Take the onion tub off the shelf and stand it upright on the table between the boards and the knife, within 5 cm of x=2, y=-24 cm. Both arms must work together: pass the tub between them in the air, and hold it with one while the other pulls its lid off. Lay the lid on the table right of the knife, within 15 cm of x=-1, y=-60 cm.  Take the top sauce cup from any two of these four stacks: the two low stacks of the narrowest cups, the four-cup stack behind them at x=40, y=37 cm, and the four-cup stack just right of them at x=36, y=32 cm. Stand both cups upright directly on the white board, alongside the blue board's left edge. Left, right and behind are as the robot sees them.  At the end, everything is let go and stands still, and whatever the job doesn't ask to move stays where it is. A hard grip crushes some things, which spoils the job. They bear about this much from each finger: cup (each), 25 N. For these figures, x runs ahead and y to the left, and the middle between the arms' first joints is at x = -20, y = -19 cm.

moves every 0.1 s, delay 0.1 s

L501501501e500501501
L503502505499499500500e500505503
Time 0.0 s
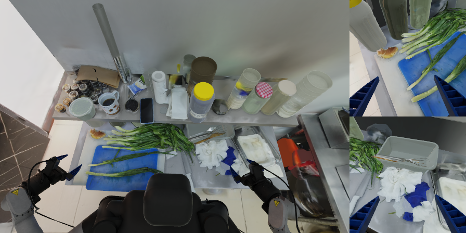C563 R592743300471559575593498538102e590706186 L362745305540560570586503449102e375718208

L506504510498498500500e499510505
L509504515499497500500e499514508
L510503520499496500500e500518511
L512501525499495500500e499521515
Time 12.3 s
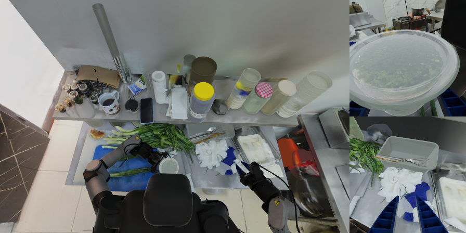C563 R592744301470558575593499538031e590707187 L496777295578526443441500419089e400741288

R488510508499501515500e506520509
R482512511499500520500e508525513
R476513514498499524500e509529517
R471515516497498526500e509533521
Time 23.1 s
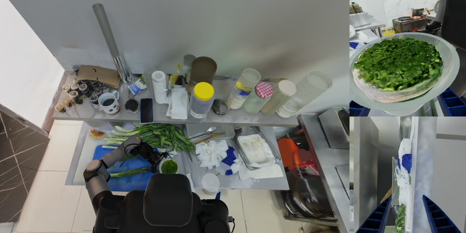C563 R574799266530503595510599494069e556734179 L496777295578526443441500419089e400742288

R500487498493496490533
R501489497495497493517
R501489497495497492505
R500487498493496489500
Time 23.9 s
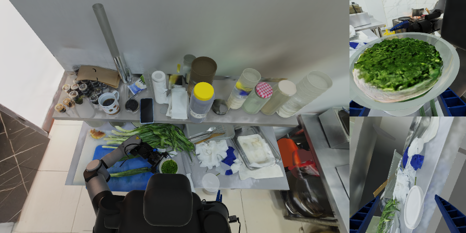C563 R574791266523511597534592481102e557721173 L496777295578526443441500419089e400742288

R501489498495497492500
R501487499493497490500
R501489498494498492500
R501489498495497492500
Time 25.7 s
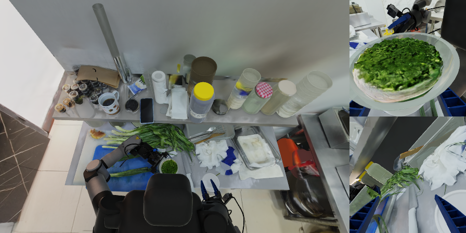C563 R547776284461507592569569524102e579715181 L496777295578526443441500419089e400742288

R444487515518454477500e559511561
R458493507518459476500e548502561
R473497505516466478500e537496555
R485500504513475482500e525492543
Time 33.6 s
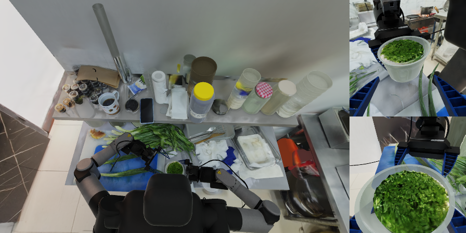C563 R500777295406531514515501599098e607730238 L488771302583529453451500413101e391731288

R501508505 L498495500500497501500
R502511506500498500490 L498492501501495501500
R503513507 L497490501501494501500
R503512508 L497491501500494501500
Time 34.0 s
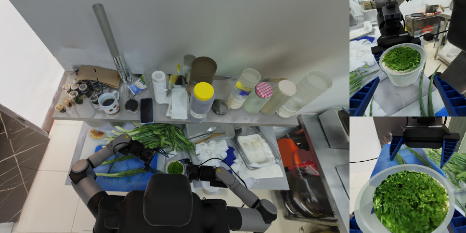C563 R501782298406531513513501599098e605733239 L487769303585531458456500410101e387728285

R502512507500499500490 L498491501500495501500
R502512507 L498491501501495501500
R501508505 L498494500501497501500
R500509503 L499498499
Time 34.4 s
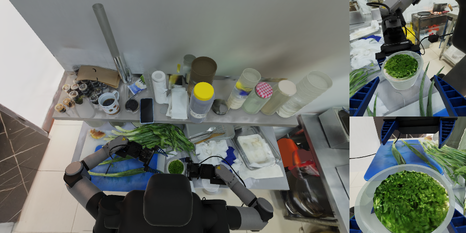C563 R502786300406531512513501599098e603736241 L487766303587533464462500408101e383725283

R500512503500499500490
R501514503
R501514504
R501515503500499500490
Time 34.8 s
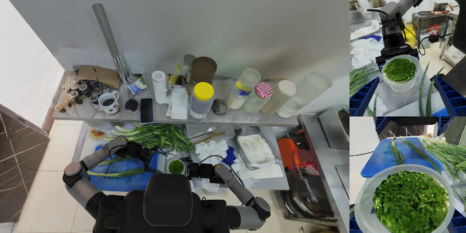C563 R502790301406531511512501599098e602739242 L487765303587533464462500407101e383724282

R500514503
R500508502499499500514
R500503501500499500505
hold
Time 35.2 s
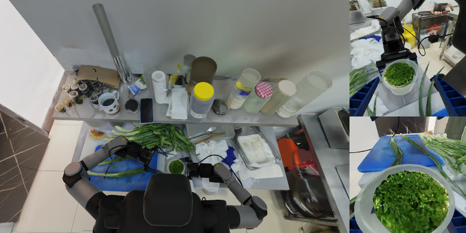C563 R503795302405531510511502599101e599742243 L487765303587533464462500407101e383724282

hold
hold
hold
R506499499 L500500500500500500460
R511497498 L500500500500500500460
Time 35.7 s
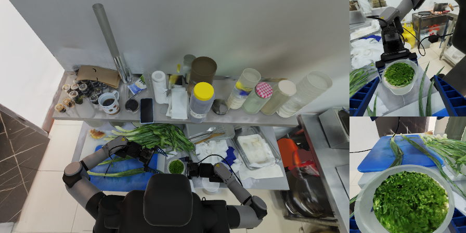C563 R503794302405531510511501599101e600742243 L487765303587533464462500407094e383724282

R515498498 L500500500500500500466
R516499498 L500500500500500500485
R516499498 L500500500500500500495
R516499498
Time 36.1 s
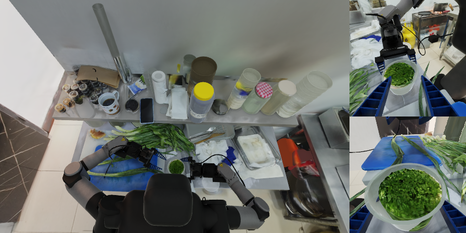C563 R508793301405531510511501599101e601740241 L487765303587533464462500407055e383724282

R516499498
R514499498
R511497498
R509496498
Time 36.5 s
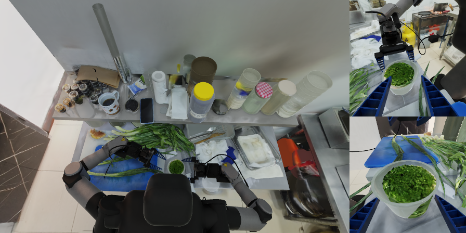C563 R513792301405531510511501599101e603738240 L487765303587533464462500407054e383724282

R509495498
R508495498
R507495498
R506496498
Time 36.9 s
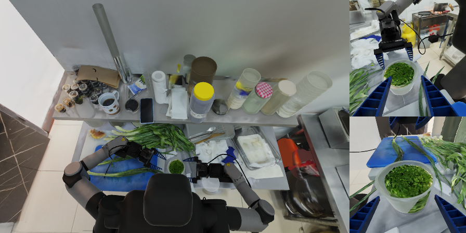C563 R516789301405531510511501599101e604735239 L487765303587533464462500407054e383724282

R506497498
R505497498
R505497498
R504498498
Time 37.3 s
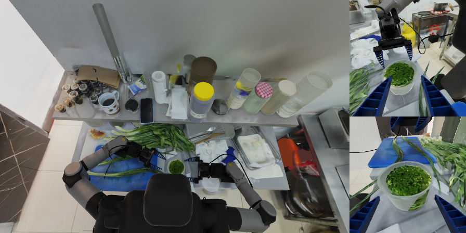C563 R518788300405531510511501599101e605734238 L487765303587533464462500407054e383724282

R504498499
R503498499
R503498498
R503498498
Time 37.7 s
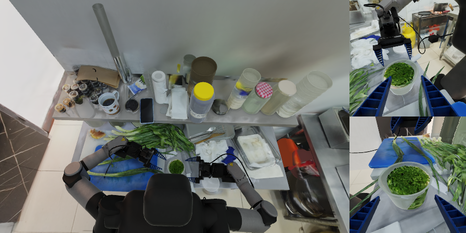C563 R520787300405531510511501599101e606733238 L487765303587533464462500407054e383724282

R504498498
R504499499
R503499498
R503499499
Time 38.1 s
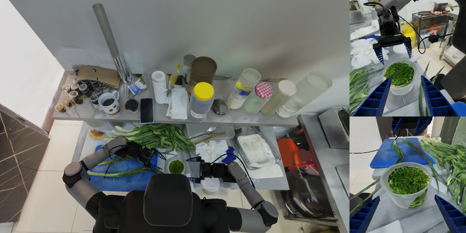C563 R521786300405531510511501599101e606732237 L487765303587533464462500407054e383724282

R503498499
R504498499
R504498498
R502500498
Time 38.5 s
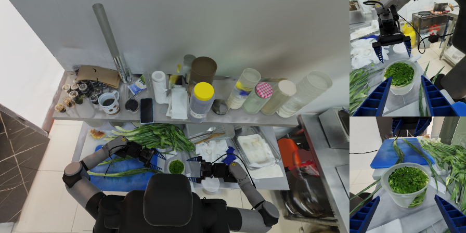C563 R522785300405531510511501599101e606731237 L487765303587533464462500407054e382724282

hold
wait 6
L495502504498497500500e498500497
L482505516494491501500e492498490
L462509531489482503500e484494482
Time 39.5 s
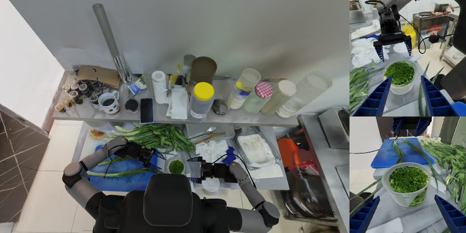C563 R522785300405531510511501599101e607731237 L484766306589532468467496406054e380723279

L439513543484474505500e478488473
L415516549481467507500e475482466
L391515550480461508500e474474461
L369509545481457509500e477466459
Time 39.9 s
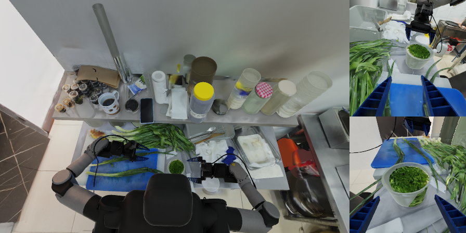C563 R522785300405531510511501599101e607731237 L451771325594535502513470405054e372715268

L353499537484455510500e482457461
L344482528488456511500e489450467
L343462520492458513500e497445476
L354441515497462515500e504442485
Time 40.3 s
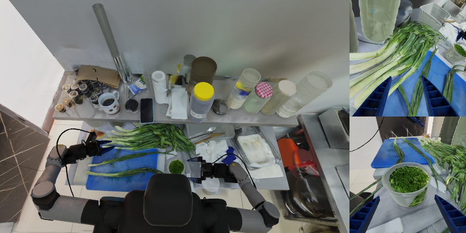C563 R522785300405531510511501599101e607731237 L388764338570552548570461440054e367697255

L375422514502467517500e511443495
L402410517505474517500e517448504
L431406523507481516500e521454516
L457408530506487515500e524461525
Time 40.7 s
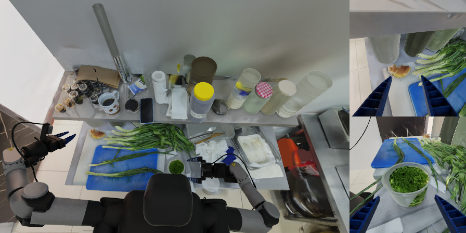C563 R522785300405531510511501599101e607731237 L349734344537560571593479469054e371678253

L482419534506493514500e523471526
L498442530505497510500e519482522
L505458524504500507500e515489518
L506477515502501504500e509495512
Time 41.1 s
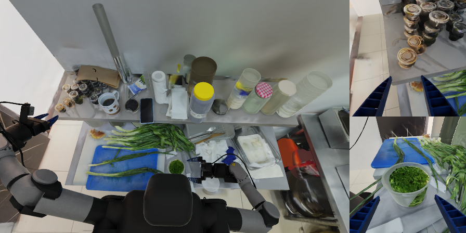C563 R522785300405531510511501599101e607731237 L342701358519558579597499477054e380667262

L503493506e503498504
hold
hold
hold
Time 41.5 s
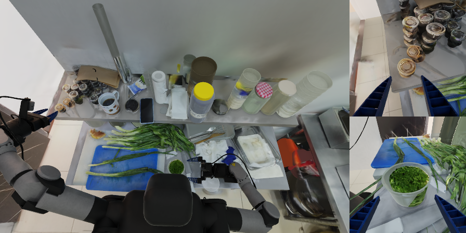C563 R522785300405531510511501599101e607731237 L343700359519558579597500477054e381666265

hold
L501503505
L502507509
L502510511
L502510511
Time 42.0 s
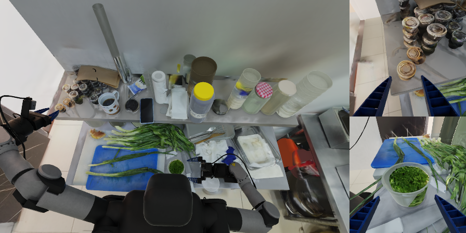C563 R522785300405531510511501599101e607731237 L343701361519557580597500477054e381667266

L502506508
L502506508
L502507511
L503509512
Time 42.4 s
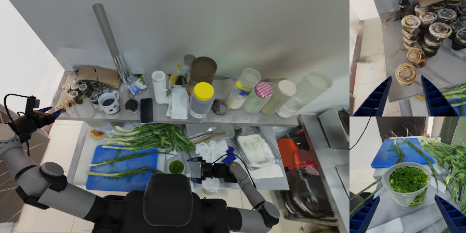C563 R522785300405531510511501599101e607731237 L344704365519557580597500477054e382669269

L503509512
L502506508
L500503503500500500494
L500501501500500500494
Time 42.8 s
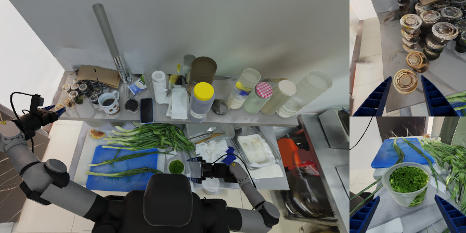C563 R522785300405531510511501599101e607731237 L345707369519557580597500477053e382671272

L500500500500500500489
L500500500500500500489
L500500500500500500489
L500500500500500500489
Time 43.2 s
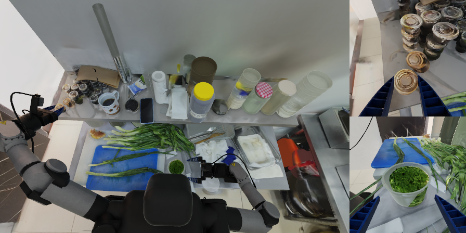C563 R522785300405531510511501599101e607731237 L345707369519557580597500477038e382671272

L500500500500500500489
L500500500500500500489
L500500500500500500489
L500500500500500500494
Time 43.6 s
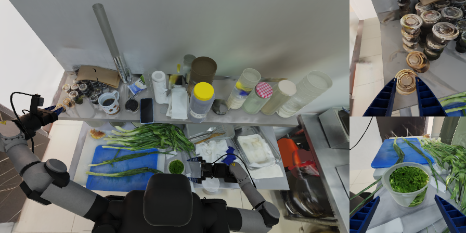C563 R522785300405531510511501599101e607731237 L345707369519557580597500477033e382671272

L500500500500500500494
L500494500500500500494
L500488500500500500504
L500490501
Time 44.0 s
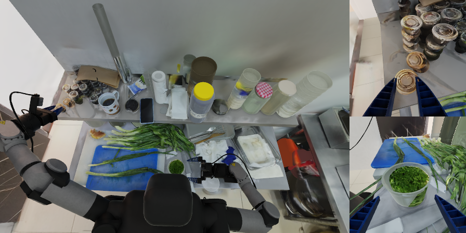C563 R522785300405531510511501599101e607731237 L345705369519557580597499477033e382671272

L499493496
L498493491
L497491488
L497491488
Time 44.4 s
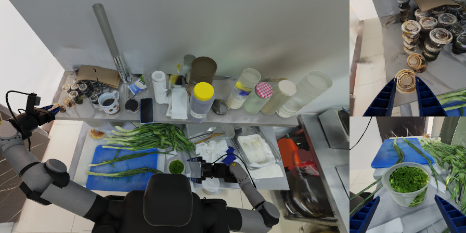C563 R522785300405531510511501599101e607731237 L344702366519557580597500477033e382670271

L497490489
L497491489
L496491488
L497492489
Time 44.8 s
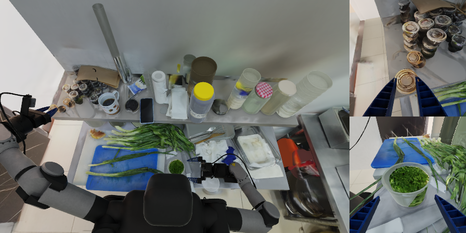C563 R522785300405531510511501599101e607731237 L343698362519557580597500477033e382668268

L499495494
L500499498
hold
hold
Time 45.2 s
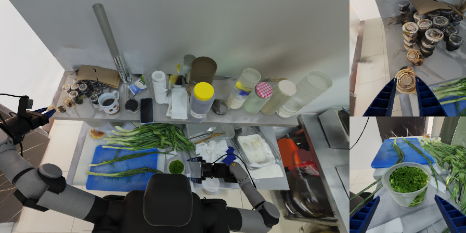C563 R522785300405531510511501599101e607731237 L343697360519557580597499477033e381668266

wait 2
L494504496e498500496
L482516486500499501500e491506490
L469536474500498502500e484512480
L464556465e478522474
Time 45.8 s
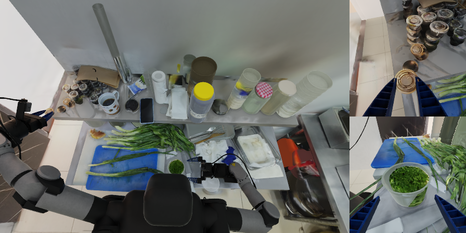C563 R522785300405531510511501599101e607731237 L338702356517558580597502478033e379670264

L468575461499501499500e474534473
L480591462498503499500e474545474
L499602468498506498500e478550476
L521607477498510497500e483557480
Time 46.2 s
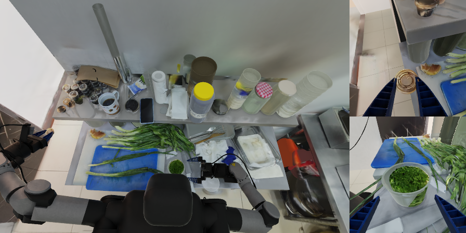C563 R522785300405531510511501599101e607731237 L327741339520560577596502473033e369687253

L540602488500514497500e489560487
L552586500503515497500e496555496
L556571505503514497500e501546501
L549551506502512498500e503536502
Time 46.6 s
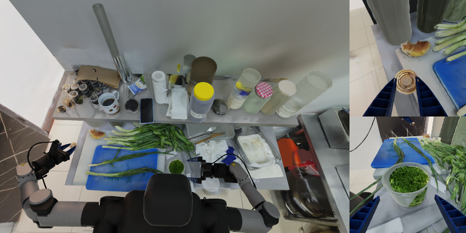C563 R522785300405531510511501599101e607731237 L346779336537559572589500454033e365707248

L532529505502508499500e503522502
L512508504502503499500e501508502
L502500502
hold
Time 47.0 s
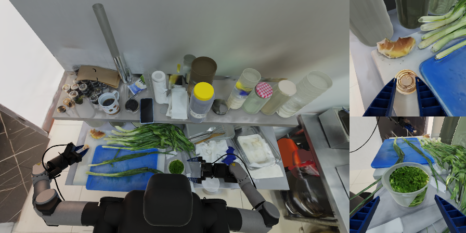C563 R522785300405531510511501599101e607731237 L354786337543558570585500448033e366715249

hold
hold
L499505500
L499511500
L501516499
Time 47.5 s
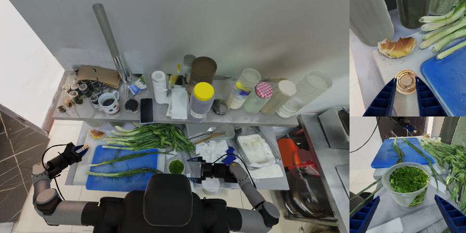C563 R522785300405531510511501599101e607731237 L353788337543557570586500448033e367716250

L501515499
L500514499
L500509500
L500503501500500500523
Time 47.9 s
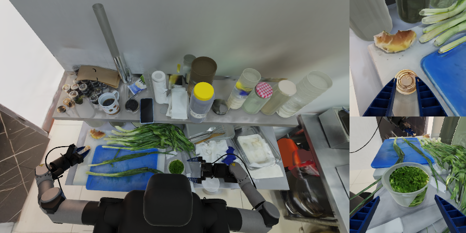C563 R522785300405531510511501599101e607731237 L353793337543557570586500448033e368721251

L500500500500500500523
L500501499500500500514
hold
hold
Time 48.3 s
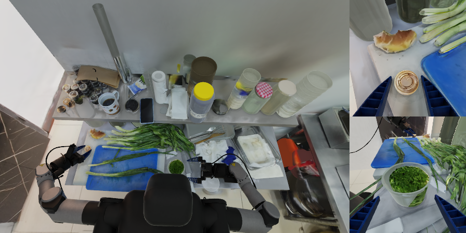C563 R522785300405531510511501599101e607731237 L354793337543557570585500448054e368721252

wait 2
L499494498
L498489497
L497485496
L497486496
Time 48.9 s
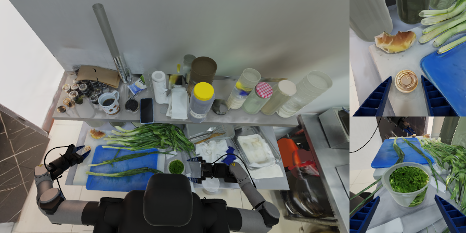C563 R522785300405531510511501599101e607731237 L353791336543557570585500448054e367719250

L497486496
L498486496
L497486496
L497486496
